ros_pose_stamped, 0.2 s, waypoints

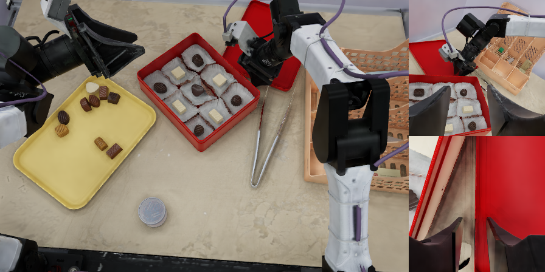R 502 -147 20, 17 44 -88, 95 -32 2, 26. L 393 111 279, 52 -85 10, -81 -46 35, 46. Camera -3 -43 808, 38 2 -92, 7 -100 1
right_pose: {position: {x: 0.5023, y: -0.1467, z: 0.0196}, orientation: {x: -0.787, y: -0.566, z: -0.203, w: 0.136}}
right_gripper: {position: 0.0261}
left_pose: {position: {x: 0.3929, y: 0.1112, z: 0.2793}, orientation: {x: 0.635, y: -0.215, z: 0.573, w: 0.472}}
left_gripper: {position: 0.0458}

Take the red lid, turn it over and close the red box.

right_pose: {position: {x: 0.5019, y: -0.1478, z: 0.0197}, orientation: {x: -0.788, y: -0.566, z: -0.200, w: 0.137}}
right_gripper: {position: 0.0000}
left_pose: {position: {x: 0.3929, y: 0.1111, z: 0.2795}, orientation: {x: 0.634, y: -0.215, z: 0.573, w: 0.472}}
left_gripper: {position: 0.0455}
